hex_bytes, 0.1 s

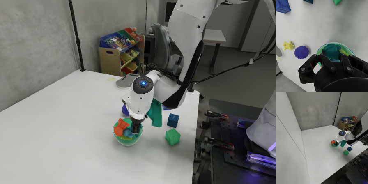R -12 557 552, -8 93 37, -10 36 -93, 48. Camera 641, 0 53 85, 100 0 0

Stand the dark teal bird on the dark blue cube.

7F17987648028127DCE8C
